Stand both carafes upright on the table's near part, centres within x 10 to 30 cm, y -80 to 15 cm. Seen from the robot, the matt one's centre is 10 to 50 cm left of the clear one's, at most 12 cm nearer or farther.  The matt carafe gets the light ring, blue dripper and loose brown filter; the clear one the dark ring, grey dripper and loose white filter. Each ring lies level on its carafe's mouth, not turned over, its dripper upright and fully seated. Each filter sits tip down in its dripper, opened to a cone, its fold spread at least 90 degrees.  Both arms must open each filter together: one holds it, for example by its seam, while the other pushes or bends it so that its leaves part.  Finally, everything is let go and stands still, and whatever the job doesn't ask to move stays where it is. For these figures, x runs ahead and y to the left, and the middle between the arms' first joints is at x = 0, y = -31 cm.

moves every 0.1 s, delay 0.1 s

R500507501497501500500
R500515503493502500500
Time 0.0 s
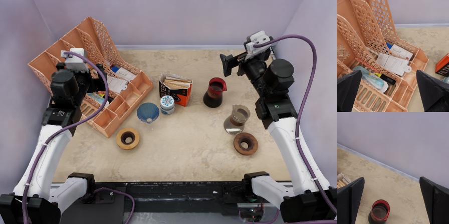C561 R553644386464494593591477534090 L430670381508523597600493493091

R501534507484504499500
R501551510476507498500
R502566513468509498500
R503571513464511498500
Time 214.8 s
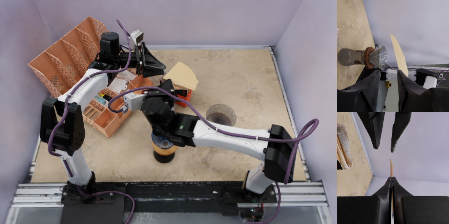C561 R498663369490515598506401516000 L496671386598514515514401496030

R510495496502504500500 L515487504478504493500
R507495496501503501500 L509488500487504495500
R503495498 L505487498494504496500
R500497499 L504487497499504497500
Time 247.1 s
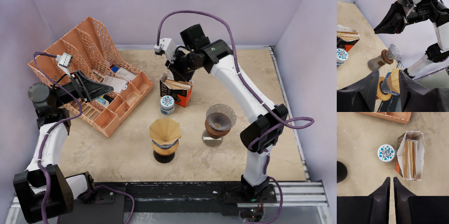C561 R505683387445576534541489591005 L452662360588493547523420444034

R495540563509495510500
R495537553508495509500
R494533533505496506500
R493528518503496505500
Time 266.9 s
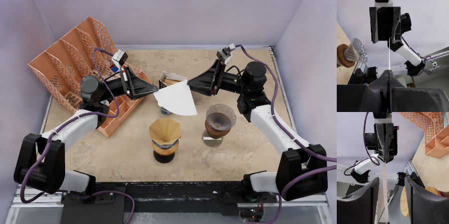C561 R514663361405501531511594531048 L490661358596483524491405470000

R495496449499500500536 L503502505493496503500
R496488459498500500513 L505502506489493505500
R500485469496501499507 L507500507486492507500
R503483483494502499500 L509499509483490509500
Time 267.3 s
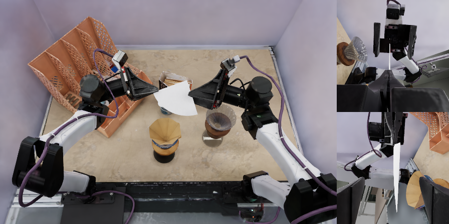C561 R515659349406499534511593534090 L490661357595487527493403475000

R504480490492503498500 L510498513481488510500
R506472496494503499500 L511500515478487512500
R509468498496503499500 L511503514475486514500
R513473503496504499500 L511505514472485516500
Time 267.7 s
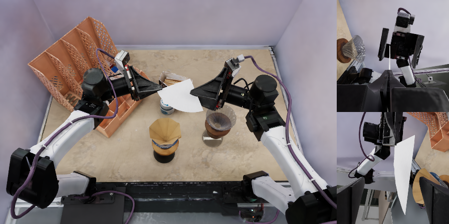C561 R516655348407502538514595529090 L493659358594499535502400492000

R513479505496503499500 L511507513471484518500
R512484507495503499500 L510508511469484519500
R511486510495502500500 L509510511468484519500
R511487511495502500500 L509516512465483520500
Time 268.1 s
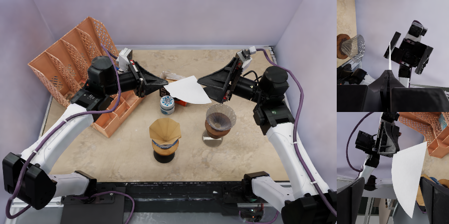C561 R522649354411505546518595525090 L497654359588519543514402515000

R510487511497501500500 L509522512463483521500
R508487510497500500500 L508523509463483521500
R506488509498499500500 L506521507464484520500
R504489508498499500500 L504520504466484519500
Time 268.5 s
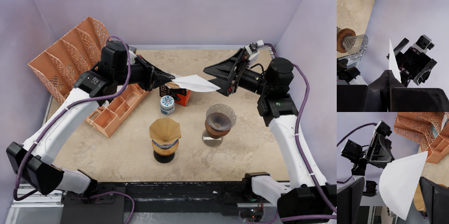C561 R527648362415508553521596519090 L502653362578544545524413544000

R502490507498499500500 L502520502467485519500
R500491506499499500500 L501520500469486518500
R499492505499499500500 L500519498470487518500
R499492504499500500500 L499519496473489516500
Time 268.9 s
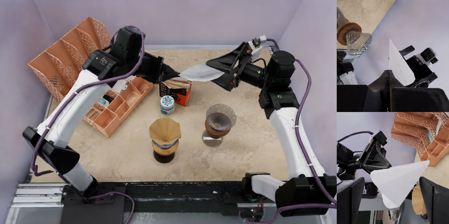C561 R529649367417510555522596516090 L506652364566564539527431567000

R498492504 L498519494475490515500
R497491502500500500500 L496520492479492513500
R496490500 L495519492482494512500
R496489497 L493519491487496510500
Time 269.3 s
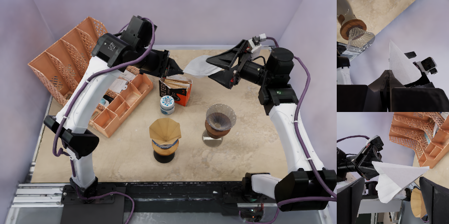C561 R530650370418512557523596513090 L508652364558575532526446580000

R495488495501499501500 L494517492490497509500
R494488494 L494516492492498507500
R494488493 L496512495495499506500
R494488492501497501500 L498511497496499505500
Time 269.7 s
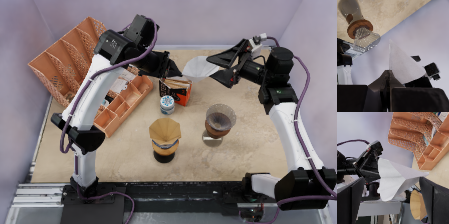C561 R530650372420512558524596513090 L507654363554579528526452584000

R493488492501497501500 L498510498497499504500
R494489492501497501500 L499509499497500504500
R496492494 L499507499498500503500
R496496494 L500505500
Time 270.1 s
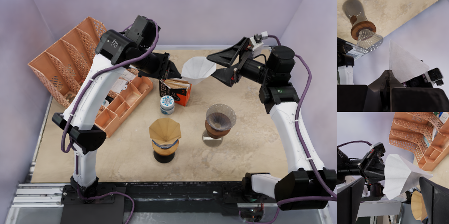C561 R530648372420512559524596514090 L506655362551582527527455585000

R497497495 L500503499
R498497496
R499497496
R499497497
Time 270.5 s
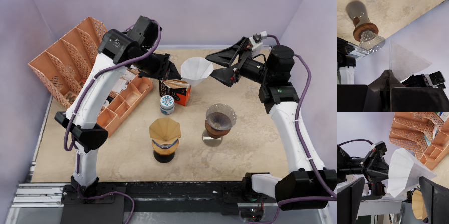C561 R530648371419512558524596513090 L506657362550583525528457586000

R499498497
hold
hold
hold
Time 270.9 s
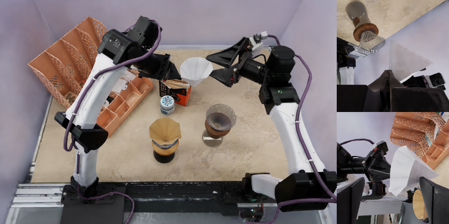C561 R530647370419511558523596514090 L506657362550583526528457586000

hold
R503500498
R506501497
R514501493
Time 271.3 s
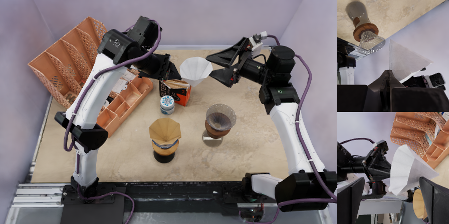C561 R529647370419511557523596514090 L506657362550583526528457586000

R521502490
R532504489500502499500
R538507490499503497500
R541510503501507490500
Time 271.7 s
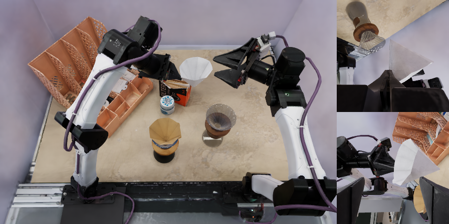C561 R535644367419509558522596516090 L506657362550583525528457586000

R542511516502511484500
R545508529506516477500 L504499498501501499500
R551510538507520473500 L508500496501503499500
R557515545506524470500 L518504488501506499500
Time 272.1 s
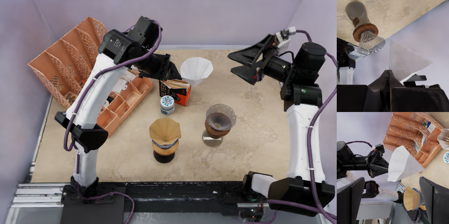C561 R547641370427515566536591520090 L507657362550583525528457586000

R561517548506527469500 L526505481502509499500
R564517549506528468500 L534511475502512500500
R566516548507529467500 L538511472502514500500
R568513547507530467500 L536510476503513499500
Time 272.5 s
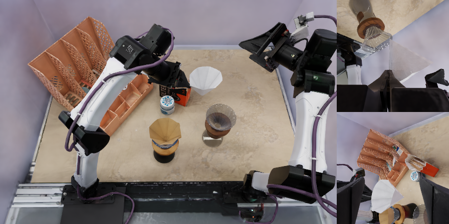C561 R562641382448524582563576518090 L515661356551584520536458583000

R569510545507531468500 L535512480504512499500
R557509535505524475500 L531522487503509499500
R544508527504517480500 L528528490503507500500
R531506518503511487500 L520528493502505500500
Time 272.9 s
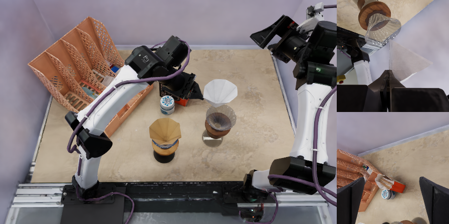C561 R576643392473529592582557506090 L525666348553583514546458578000

R523503513502508491500 L513519495504502498500
R518501510502506493500 L506507496504501497500
R516501510502505495500 L501500497503500497500
R515502509502505495500 L502492500503500497500
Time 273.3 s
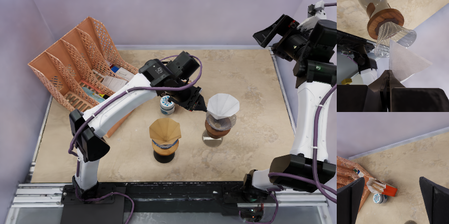C561 R579643394478529593585552504090 L528677345551585511550460577000

R514503509501505496500 L501494501502500498500
R513503508501504497500 L500495500
R510503506501503498500 L500496500
R506501503 L499496500
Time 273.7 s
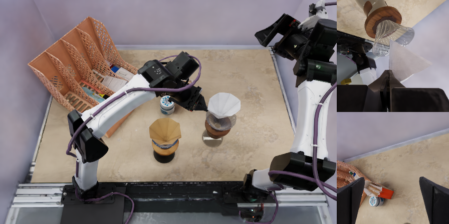C561 R581644396482529594587549501090 L529676345552584512549458576000

L499496500
L500496500
R498502498 L500496500
R498502498 L500496500
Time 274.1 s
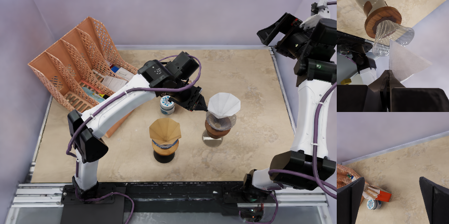C561 R583643397484528595588548501090 L529676345552584512549458576000

R498503498 L500496500
R498503498 L500496500
R498503498 L500496500
R499503498 L500496499
R499502498 L500496500
R499500498 L500496500
R499499498 L500497500
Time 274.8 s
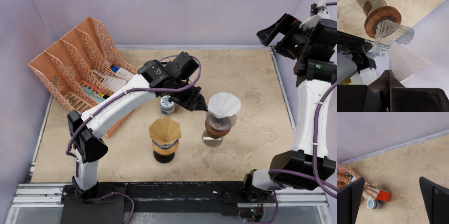C561 R583644397484528595588548501090 L529676345552584513549458576000

hold
hold
hold
hold
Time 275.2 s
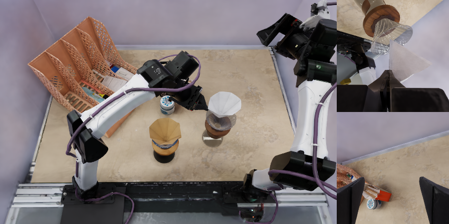C561 R583643397484528595588548501090 L529675345553584513549457576000

R500502500
R500502500
R500502500
R500502500
hold
R500502500 L501502500500499499500
R500502500 L502503500501499499500
L504508499
L506515498
L507523499
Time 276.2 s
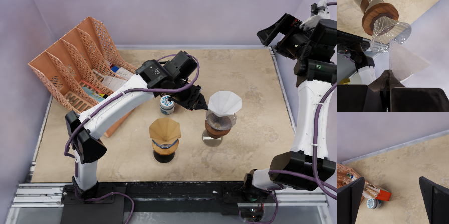C561 R583644396484528595588548501090 L529674344554583514548456576000

L507527500
L505527502
L504525503
L503521503
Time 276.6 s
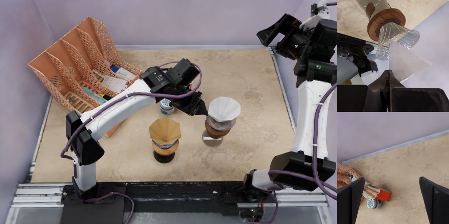C561 R583644396484528595588548501090 L529681343552584513549458576000

L503520502
L502517502500500499500
L502515502
L502511502
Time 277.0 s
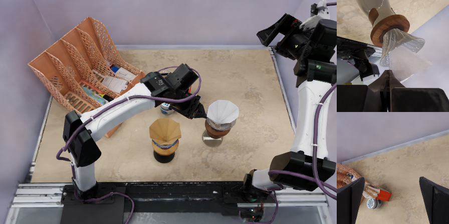C561 R583644396484528595588548501090 L529685343553584514549457576000

L501511501
L500510501499500500514
L500509501499500500509
L500508500499500500509
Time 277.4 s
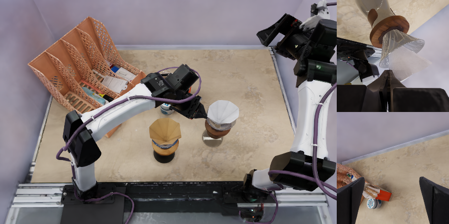C561 R583644396484528595588548501090 L530686343553584514549457576006

L500509501
L500508501
L500505501
L501502501
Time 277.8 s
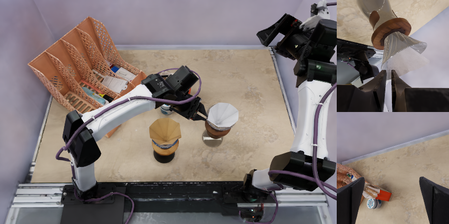C561 R583644396484528595588548501090 L530688343553584513549457576010

hold
hold
hold
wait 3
L498497499500500501512
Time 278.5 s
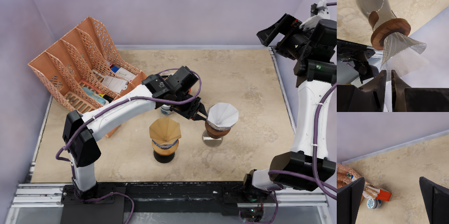C561 R583644396484528595588548501090 L530688343553584514549457576010

L496495498500500501512
L490486497500500501509
L485477496
L472464495504502501509
